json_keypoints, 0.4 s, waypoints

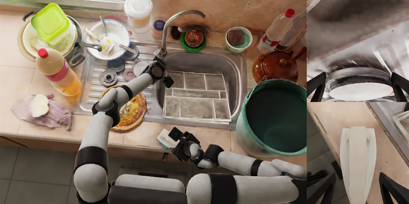R 229 -95 66, 30 50 -81, 84 -54 -1, 60. L 575 53 9, 19 30 -93, -84 54 0, 89. Camera 3 -10 1225, 33 2 -94, 8 -100 0
{"right": {"points": [193.2, -154.5, 163.7, 195.4, -73.5, 66.5, 263.2, -116.5, 65.4]}, "left": {"points": [551.9, 16.6, 120.8, 529.5, 81.9, 8.6, 620.9, 23.3, 8.8]}}

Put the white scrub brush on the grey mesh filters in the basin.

{"right": {"points": [194.6, -153.9, 164.8, 215.2, -85.2, 66.8, 246.1, -104.5, 66.6]}, "left": {"points": [550.9, 16.7, 118.6, 532.6, 79.3, 6.5, 615.4, 26.2, 6.5]}}
